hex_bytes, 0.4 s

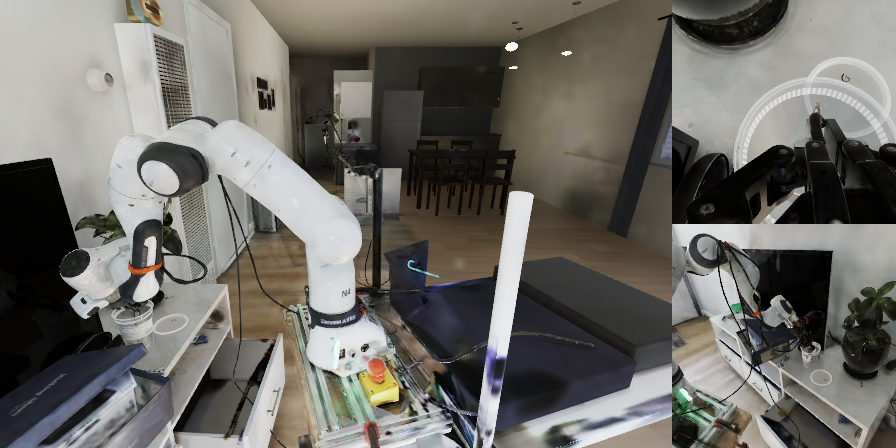R -644 600 916, -10 76 65, 99 0 15, 9. Camera 1247, 0 33 95, 100 0 0

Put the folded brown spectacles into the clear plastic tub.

7FD8037FD8008008009CC
